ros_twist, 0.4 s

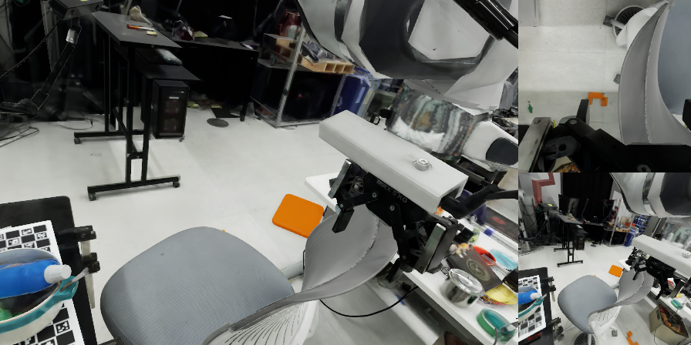R 640 -240 392, -1 0 -100, -6 100 0, 87. Camera 314 -403 653, 53 69 -49, 84 -49 23

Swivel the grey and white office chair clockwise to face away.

twist: {linear: {x: -0.001, y: 0.001, z: -0.066}, angular: {x: 0.00, y: 0.00, z: 0.00}}
gripper: {position: 0.088}
